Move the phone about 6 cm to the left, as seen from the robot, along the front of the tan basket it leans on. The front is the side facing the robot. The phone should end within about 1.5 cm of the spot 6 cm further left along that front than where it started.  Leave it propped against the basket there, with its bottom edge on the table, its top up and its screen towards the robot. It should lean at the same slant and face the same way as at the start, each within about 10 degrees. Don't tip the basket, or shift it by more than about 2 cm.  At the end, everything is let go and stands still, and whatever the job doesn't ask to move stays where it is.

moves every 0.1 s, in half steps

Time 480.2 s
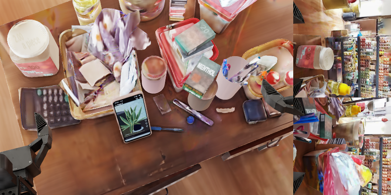C572 R576688334444528578581498559094e614710216 L435686305477525594597500524095e468719191

L528502494487500495500
L554506487481500494500
L542480495489502496500
L543496491481500494500e382468542
L543502483471494494500e360456543
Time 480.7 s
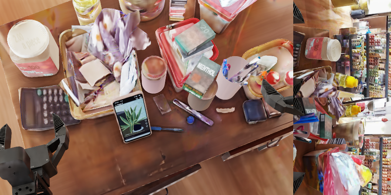C572 R576688334444528578581498559094e614710216 L445688304479535591597499523095e462717197

L569502474465496490500e341442537
L557502465468496489500e351440525
L563518454460494485500e310404500
L570534450454494486500e267352491
L574554452449494489500e263300506
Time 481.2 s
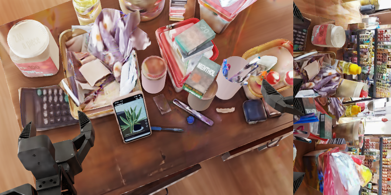C572 R576688334444528578581498559094e614710216 L459684304482543588597495522095e437706199

L543558460460494495500e340338511
L535554469467492499500e388344533
L554536485478498499500
L571524493482502498500
L544516495487500501500e477386571
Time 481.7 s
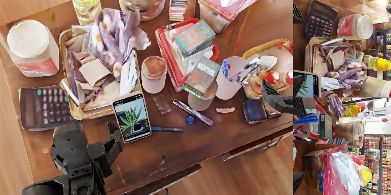C572 R576688334444528578581498559094e614710216 L474694298483566574596495526095e411668212

L542520497487500501500e496394577
L555526500486500499500
L563528501486502499500
L536516502492502500500
L534522505492500500500
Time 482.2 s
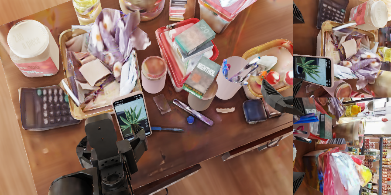C572 R576688334444528578581498559094e614710216 L487700298485574566596496526095e414651230

L543532507488498497500e534480559
L543530507488500497500
L533524507492500498500
L523516505
L518516504494500499500e519468525
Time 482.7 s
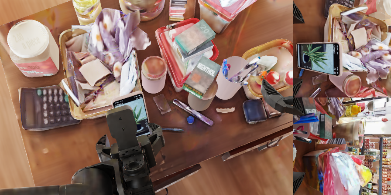C572 R576688334444528578581498559094e614710216 L496707299487579560596496527095e421649241

L513516505494500499500e519460525
L510510510
L509512506498500500500
L511510504496500499500e517470516
L510510502e521460519
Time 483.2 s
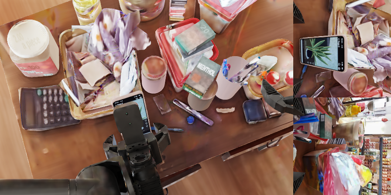C572 R576688334444528578581498559094e614710216 L499710300488581557596496527095e425643246

L507504508500500500500
L507508506498500500500
L503504503e512480511
Le509480506
hold
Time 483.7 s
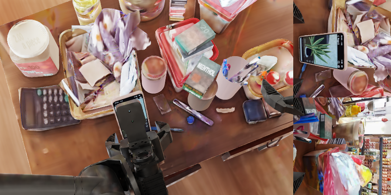C572 R576688334444528578581498559094e614710216 L500711301488582556596496527095e428639248

hold
hold
L496520520
L490536537500504500500
L488532528
L489528522e510488508
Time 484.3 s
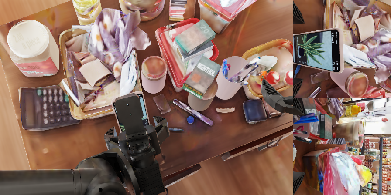C572 R576688334444528578581498559094e614710216 L499716306489582556597496525095e428640248

L493528521e514488511
L489524522
L492520519
L495518513
L496516509
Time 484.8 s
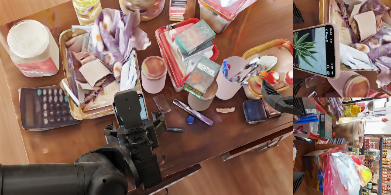C572 R576688334444528578581498559094e614710216 L498721310489582556597496525095e430639250

L496514509
L496514509e507492506
L496514509e507492506
L494510509
L495504505500500500473
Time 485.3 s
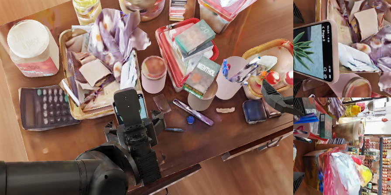C572 R576688334444528578581498559094e614710216 L497724312489582556597496525093e431639251

L498500502500500500473
L498500502500500500478
L500500502500500500490
L500500502500500500491
L500500502500500500491
L496494499
L495488497
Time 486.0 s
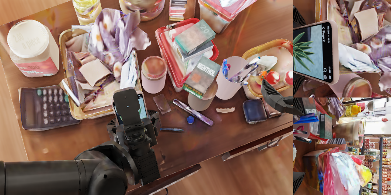C572 R576688334444528578581498559094e614710216 L497724312489582556597496525078e431639250

L475486491
L460486487500504500490
L469490491
L473494494
L473498492
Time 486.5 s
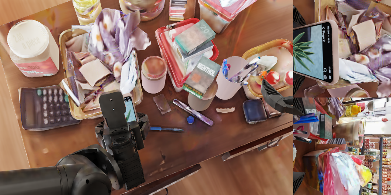C572 R576688334444528578581498559094e614710216 L489723309490582556597496523078e425636245

L469500493
L478498495502502500490
L484496497
L486500497
L488502497
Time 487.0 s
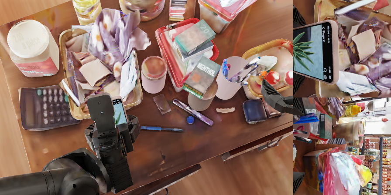C572 R576688334444528578581498559094e614710216 L484723308490582556597496523078e421635240

L488504497500502500490
L492502498e488508487
L494502501e491510492
L498506502
L500502502
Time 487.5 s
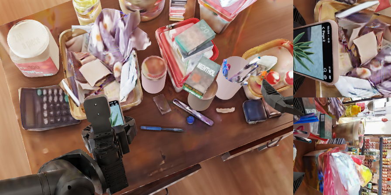C572 R576688334444528578581498559094e614710216 L483724308491582556598496522078e420637239

hold
hold
hold
L502498500500500500517
L502498500500500500517
L503494497500500500515
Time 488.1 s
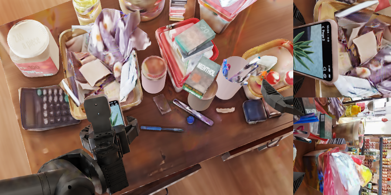C572 R576688334444528578581498559094e614710216 L483724308491582557598496522090e419636238

L500490490500500500507
L503468476
L506448464
L511434459
L510430455
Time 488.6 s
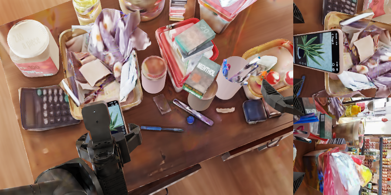C572 R576688334444528578581498559094e614710216 L484716302491582556597496522095e417633235

L506456473e487490477
L504484491e494502490
hold
hold
hold
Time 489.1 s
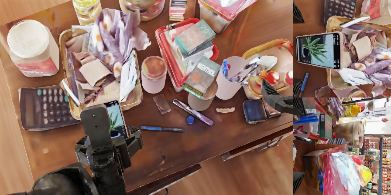C572 R576688334444528578581498559094e614710216 L484710298491582557598496522095e416631232

hold
hold
hold
hold
hold
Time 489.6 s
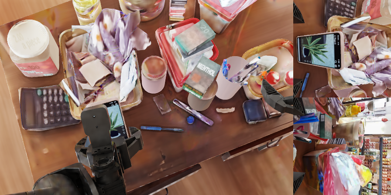C572 R576688334444528578581498559094e614710216 L484710298491582557598496522095e416631232

hold
hold
hold
hold
hold
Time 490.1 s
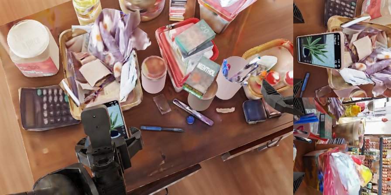C572 R576688334444528578581498559094e614710216 L484710298491582557598496522095e416631232

done
